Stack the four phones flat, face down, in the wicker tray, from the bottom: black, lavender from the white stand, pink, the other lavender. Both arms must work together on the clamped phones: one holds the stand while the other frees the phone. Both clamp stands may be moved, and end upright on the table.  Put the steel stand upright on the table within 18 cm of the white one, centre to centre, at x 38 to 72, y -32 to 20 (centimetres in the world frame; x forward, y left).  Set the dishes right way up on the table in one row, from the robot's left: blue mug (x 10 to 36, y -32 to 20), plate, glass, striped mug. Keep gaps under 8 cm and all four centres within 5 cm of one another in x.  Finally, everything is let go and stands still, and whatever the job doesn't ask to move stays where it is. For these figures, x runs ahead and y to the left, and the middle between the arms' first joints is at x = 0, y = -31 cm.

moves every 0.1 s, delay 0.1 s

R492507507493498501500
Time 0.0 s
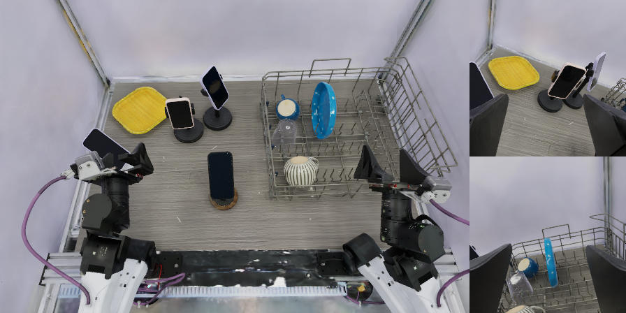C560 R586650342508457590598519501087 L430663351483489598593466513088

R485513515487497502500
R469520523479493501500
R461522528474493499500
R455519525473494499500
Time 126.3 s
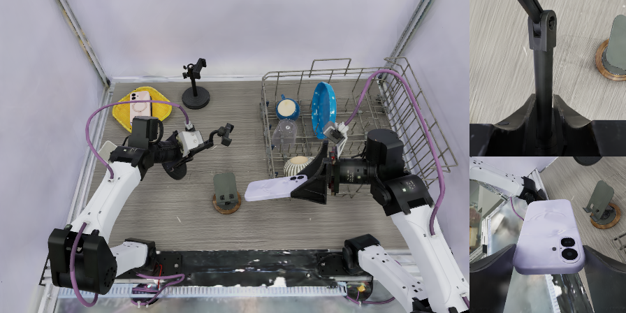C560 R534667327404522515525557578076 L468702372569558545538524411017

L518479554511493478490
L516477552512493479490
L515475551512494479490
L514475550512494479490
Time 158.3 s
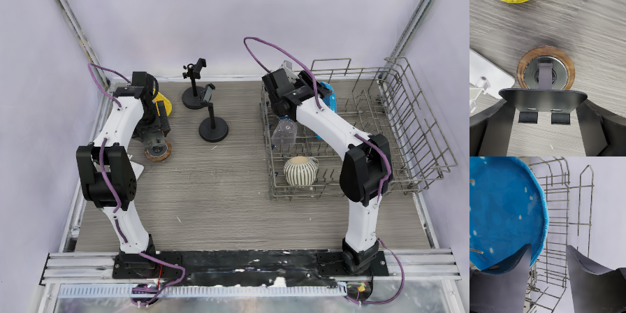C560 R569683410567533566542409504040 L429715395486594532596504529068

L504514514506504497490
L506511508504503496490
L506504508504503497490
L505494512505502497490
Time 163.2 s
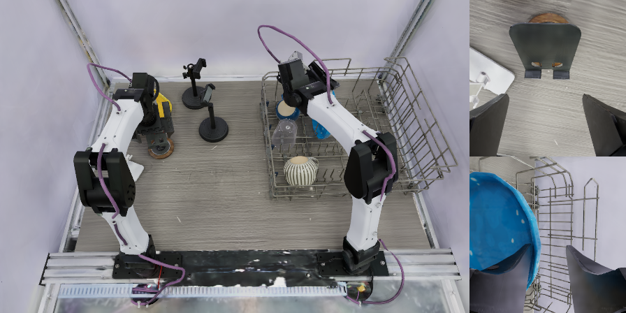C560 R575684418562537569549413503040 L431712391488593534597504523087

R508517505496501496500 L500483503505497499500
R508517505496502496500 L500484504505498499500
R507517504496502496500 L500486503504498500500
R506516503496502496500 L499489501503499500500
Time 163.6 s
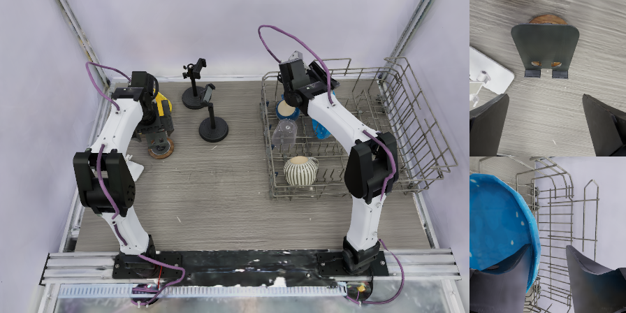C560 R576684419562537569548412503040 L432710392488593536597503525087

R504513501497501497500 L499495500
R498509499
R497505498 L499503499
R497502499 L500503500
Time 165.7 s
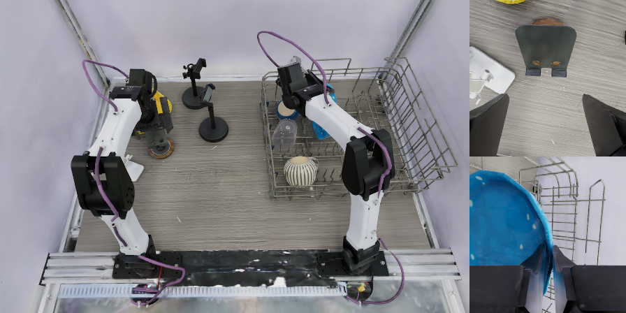C560 R577689419564538567546411506006 L432708392488592538597502524087

R506458493496501498494 L516443492525523491491
R506445493498501498494 L515432491530525491486
R505435493500500498494 L514432491532525492492
R504433495502501498494 L514440491530526493486
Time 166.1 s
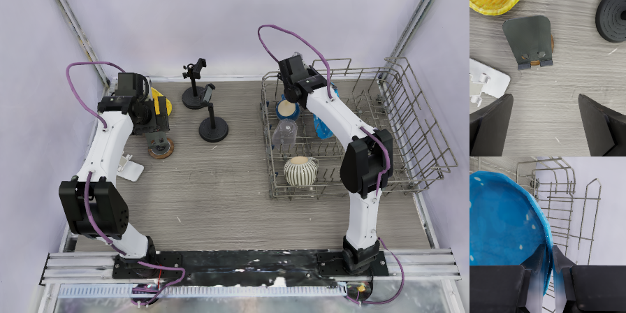C560 R577683418564542564545412513006 L435695388502583556599492507074

R503436497503501499494 L516447491529527494491
R496444495505499502494 L518449494529528494483
R491449491507498505494 L519449494529529495488
R479452480511495512494 L520447497530529495479
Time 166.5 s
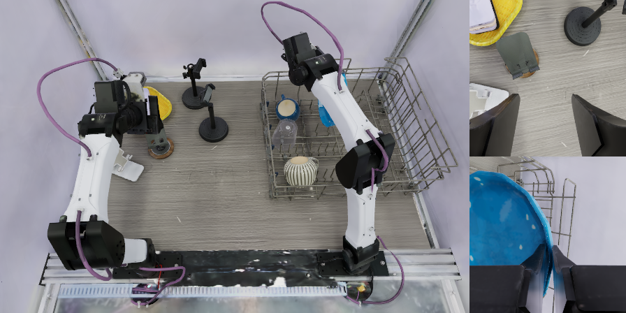C560 R578666418564542565546412511006 L438681384520566572598487484057

R469450473515493519494 L520446498531530495487
R456453465517490525494 L519449497530529495491
R450449456518488529494 L518450495530528496500
R450444448520488533494 L516455492527524497500
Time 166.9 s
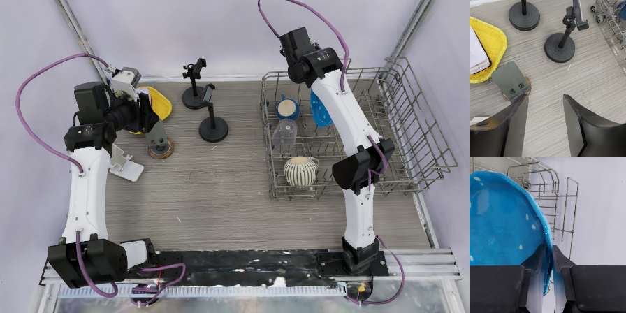C560 R571661413556547568555417513006 L441669383540546579591489461040

R454441444520490535494 L515460489524520499500
R453449444518491536494 L511471491517514500500
R450462447515491537494 L507481494511509500500
R442478453510491537494 L504488497507506500500
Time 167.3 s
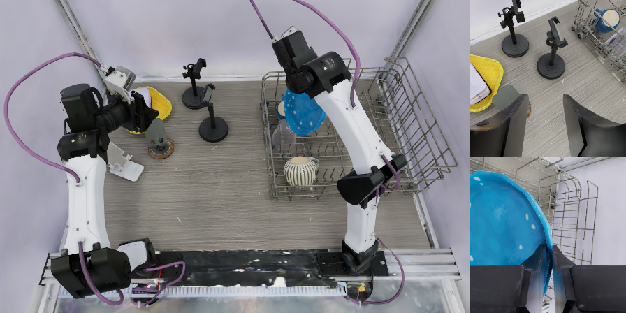C560 R555651396534553578574434513006 L444660382552531579584495446040

R435490457507491537494 L502492498505504500500
R430501463504492536494 L501493498505503501500
R427508467502493536494 L501493498505503501500
R426511471500494535494 L501493498505503501500
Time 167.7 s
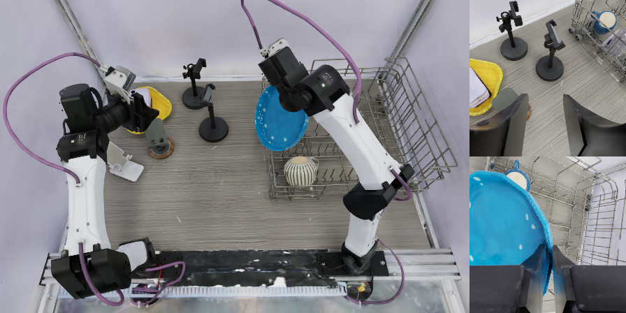C560 R541655384517560578583449521006 L444660382553530579584495446040

R425510475501496536494 L501494498504503500500
R423509478502498536494 L502495498503502500500
R421511481502498536494 L502496498
R419512482501499536494 L501498499
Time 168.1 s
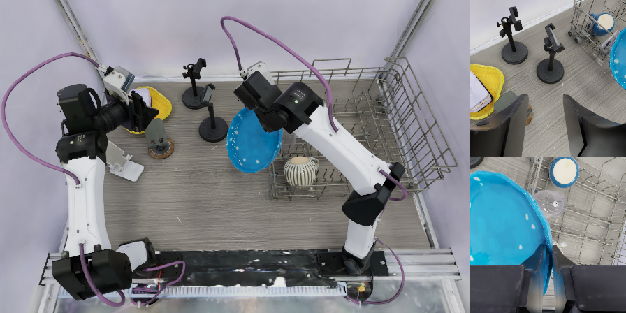C560 R522669374504570572589465529006 L444658381555527579583498444040

R417513484500499537494
R415515484499500536494
R412520485498500536494
R410525484497500535494
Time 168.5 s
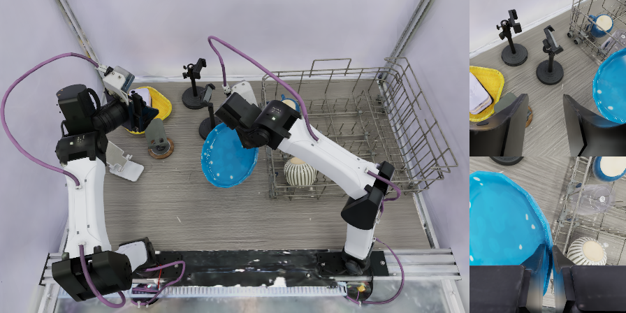C560 R509678369494573568593479531006 L444658381555527579582498443040

R410529483496500535494
R410528481496500535494
R409524479496501537494
R408521478495501538494
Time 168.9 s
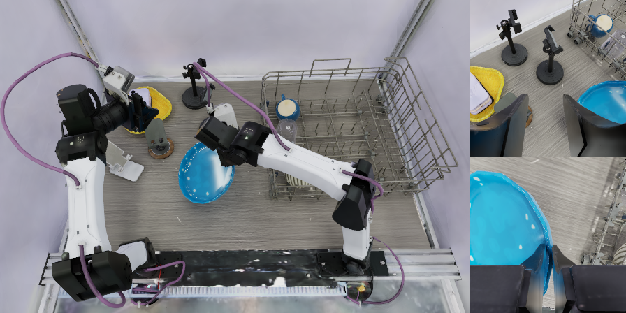C560 R493695363486577563595492531006 L444658381555527579582498443040

R407520476495501540494
R408519474494501540494
R409519472493501541494
R415517473493500539494
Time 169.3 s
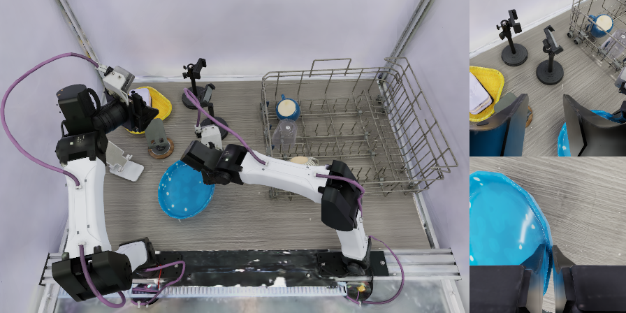C560 R479712355477578558595507529006 L444658381555527579582498443040

R419515474493500538494
R432512480496499533494
R441509486498499530494
R452504491499499526494
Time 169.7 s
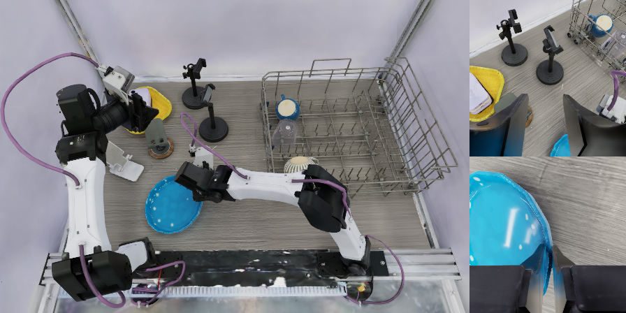C560 R469729349469579553594519527006 L444658381555527579582498443040

R458500493499499523494
R464494493499499519494
R467490492499498517494
R470487492499498515494
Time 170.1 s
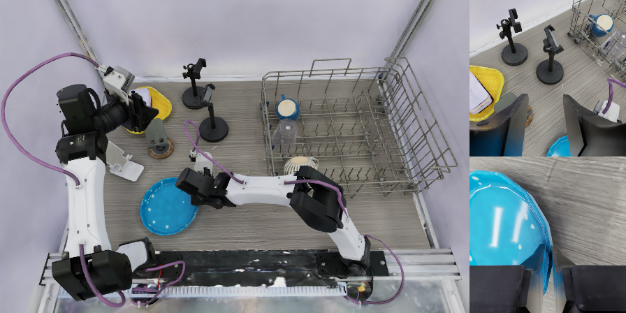C560 R466734349464576553593526526006 L444658381555527579582498443040

R471486491499498514494
R472486491499498514494
R472486492499497514494
R473486492499497514494
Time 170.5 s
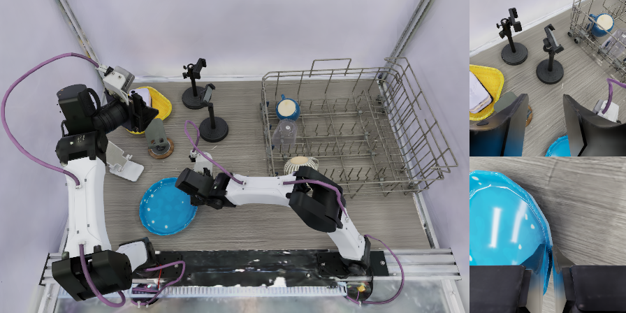C560 R465734348463576553593527526006 L444658381555528579582498443040

R475485494500498513494
R478484497501499512494
R481483502501500511494
R484483507502501510494
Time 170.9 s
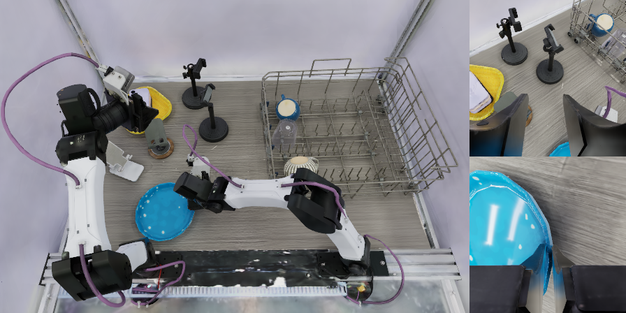C560 R462735345459576550591531528006 L444658381555528579582498443040

R488485509502502508494
R492487508502502506494
R495490507502502504494
R497492506501501503494
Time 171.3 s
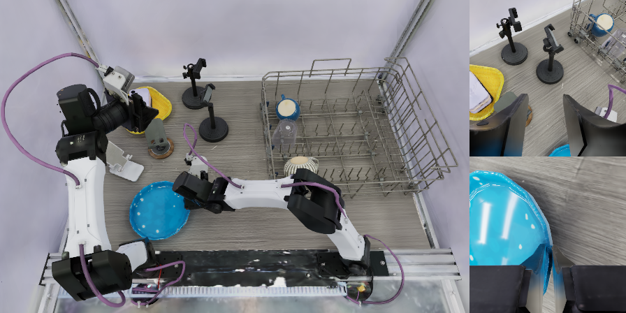C560 R459733345454573550589536528006 L444658381555528579582498443040

R499493504
R500494503
R500495503
R500495503
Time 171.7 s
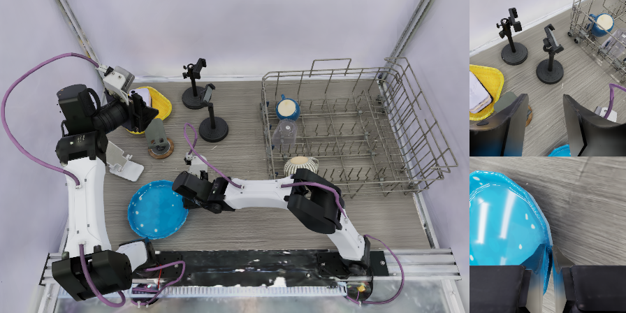C560 R458732345453573551589537528006 L444658381555528579582498443040

R500495502
R500495501
R500495500
R499496500
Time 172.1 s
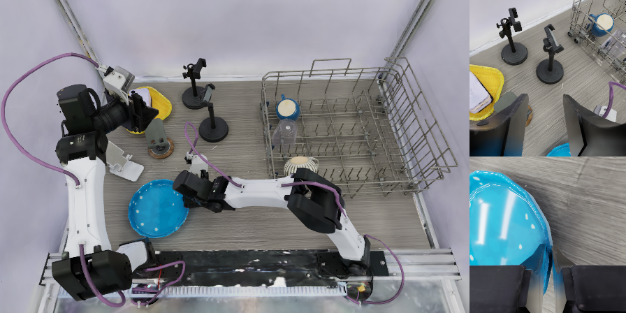C560 R459732346454572551589537528006 L444658381555528579582498443040

R499496500
R500496500
R499496500
R500496500
R499496500
R499496500
R500496500
R500496500
R497499500501500502494
R495501501501500503494
R495507501501500504494
R496513500501500505494
R499521499
R504529497499500500494
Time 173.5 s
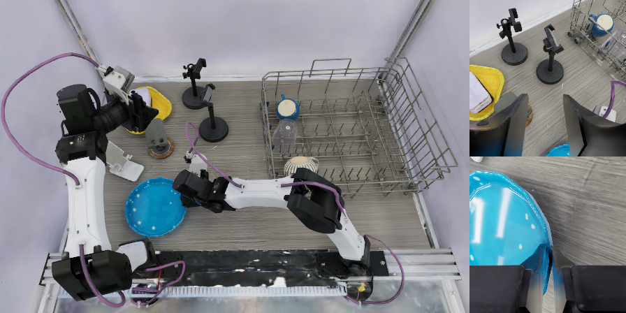C560 R457732347451570552587541528006 L444658381555528579582498443040

R507530496499500497494
R508531496498500495494
R510532496498500494494
R511533495498499493494
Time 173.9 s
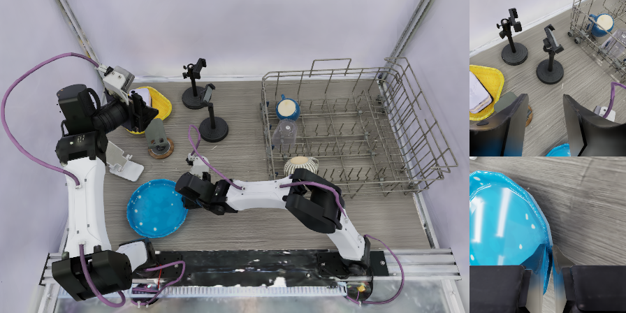C560 R457734346450569552587541528006 L444658381555528579582498443040

R511533495498499493494
R510532496498500494494
R509530496498500494494
R508529496498500494494
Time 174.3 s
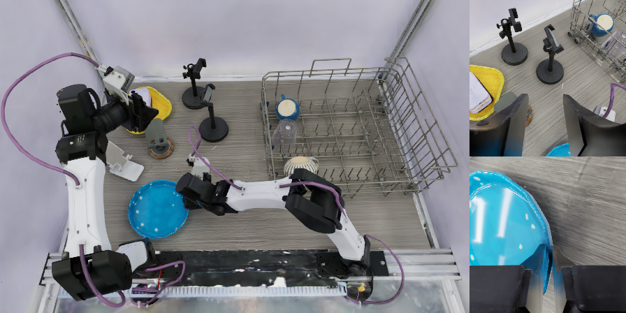C560 R458735346451570552587540528006 L444658381555528579582498443040

R508529497498500495494
R508529496498500495494
R508528497498500495524
R506524497499500495524
R505517498499499496521
R511521496498499492500
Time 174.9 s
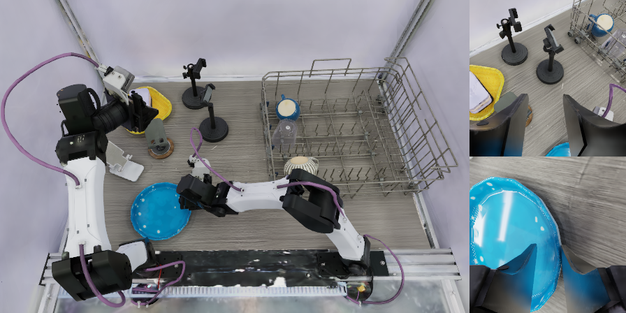C560 R456736347448567553586544527029 L444658381555528579582498443040

R514522496498499490500
R514520495498499491500
R514518495498499491500
R513507496498499493500
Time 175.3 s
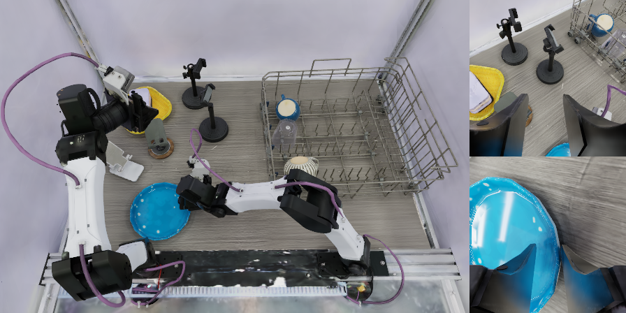C560 R457738347449568553586543527029 L444658381555528579582498443040

R511497496499499495500
R512485495498499495500
R514474494498499494500
R515459494498499494500
